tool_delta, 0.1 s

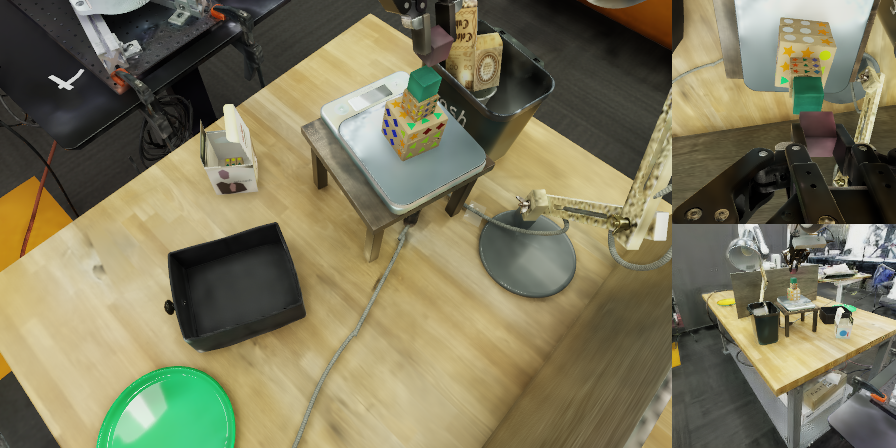R 97 291 361, 22 90 -38, 85 2 52, 25. Camera 618, 0 89 45, 100 0 0

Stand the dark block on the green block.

R498496502500498501475
